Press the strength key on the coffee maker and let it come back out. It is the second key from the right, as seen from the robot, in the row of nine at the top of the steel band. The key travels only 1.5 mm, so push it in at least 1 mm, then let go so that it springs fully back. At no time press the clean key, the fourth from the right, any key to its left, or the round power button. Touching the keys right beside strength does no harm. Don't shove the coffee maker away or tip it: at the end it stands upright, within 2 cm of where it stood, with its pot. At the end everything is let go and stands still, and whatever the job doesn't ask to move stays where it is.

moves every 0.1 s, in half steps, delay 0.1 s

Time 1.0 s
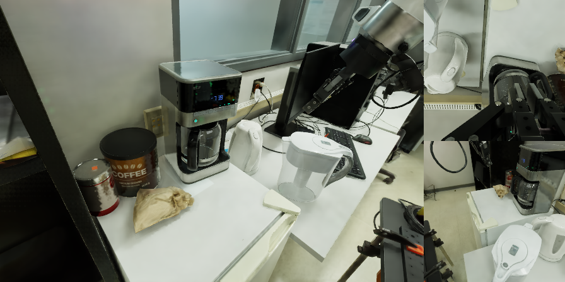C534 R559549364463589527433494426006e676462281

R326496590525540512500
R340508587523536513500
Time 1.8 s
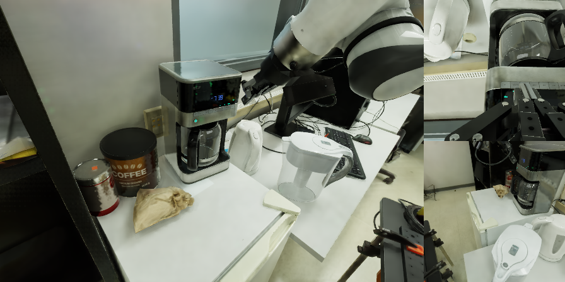C534 R526554380466580550417500445000e647463303

R493490512
R496490509
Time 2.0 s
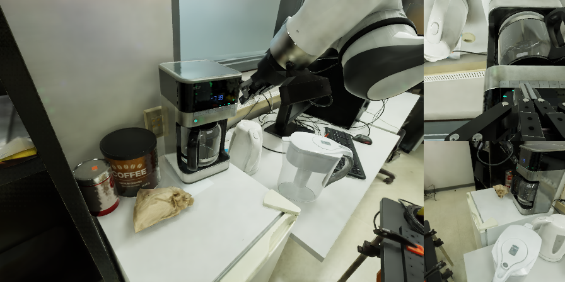C534 R525554381466580550417499445000e646464304

R499492508
R499494508
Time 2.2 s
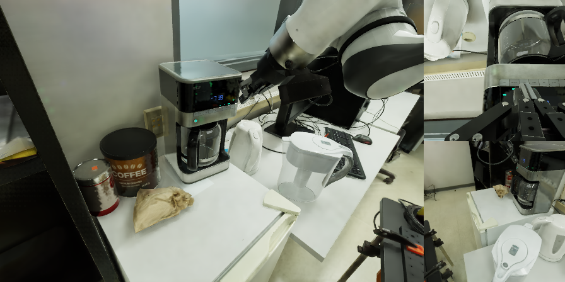C534 R524554381467580551416500445000e646464304

R500498506
R500500504
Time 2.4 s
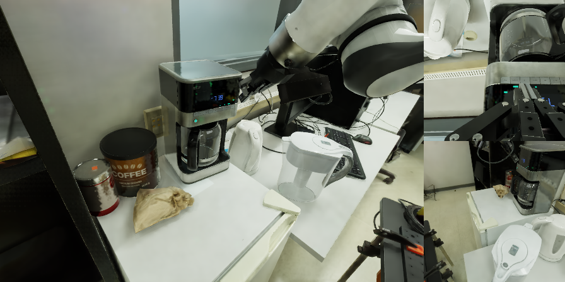C534 R524553382467579551416500446000e646464304

R499502502
hold
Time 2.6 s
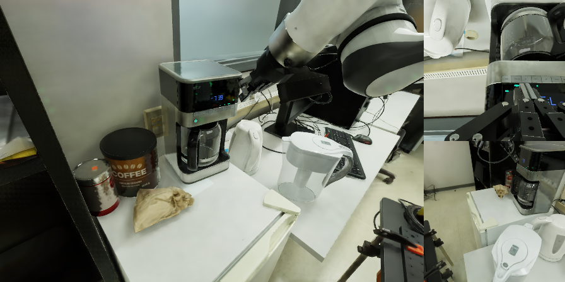C534 R525553382467579552416500446000e646464304

hold
hold
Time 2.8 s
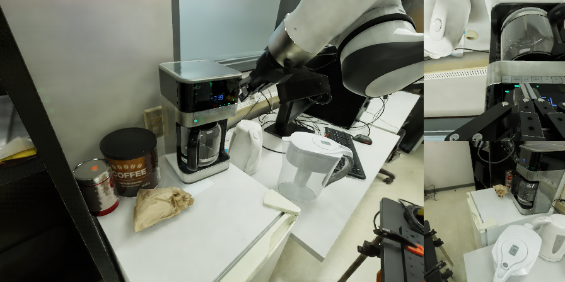C534 R524553382467579552416500446000e646464305

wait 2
R496514505
R494528509
R489548517
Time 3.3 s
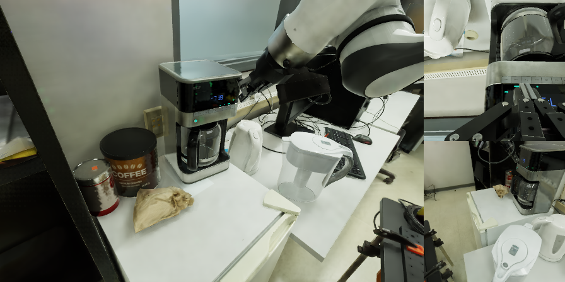C534 R524554383468579552416501446000e645464305

R483564526
R476564533
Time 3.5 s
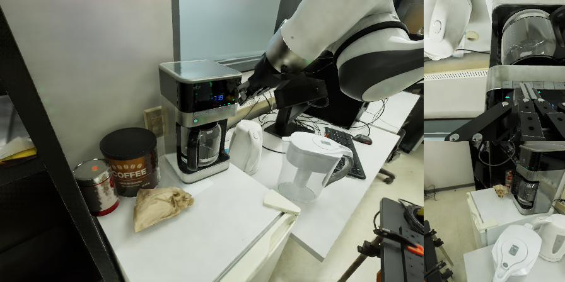C534 R524557383468579552416502447000e644465307

R470558538
R467540534
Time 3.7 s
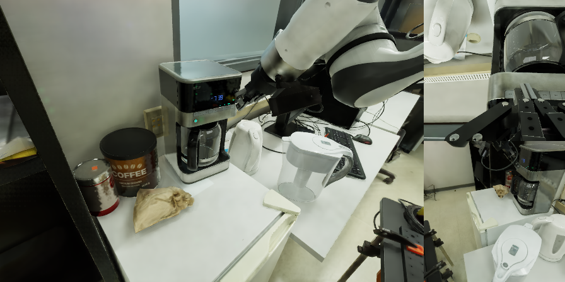C534 R524562386470579553415503447000e642466310

R467524530498498506500
R470510520498498506500
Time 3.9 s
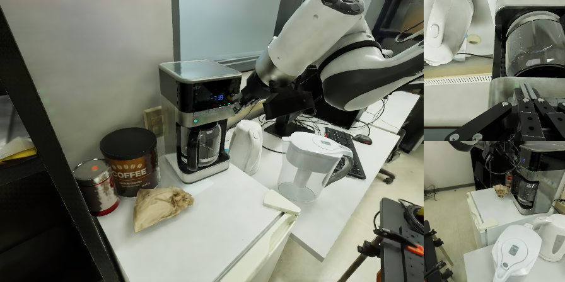C534 R522565389470580552415503448000e640468314

R475502514500496506500
R479500509
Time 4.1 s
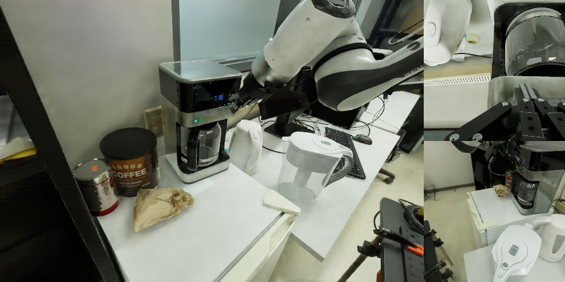C534 R521566391470580552415502448000e638469316

R483500506
R485500505
